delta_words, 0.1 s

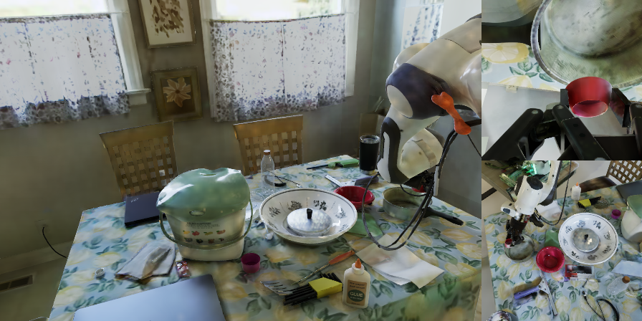R 601 525 967, 46 83 32, -56 0 83, 47. Camera 629, -3 37 93, 100 7 0

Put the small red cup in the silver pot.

R left 16 down 35 away 21 tipnear 1 ccw 5 close 40
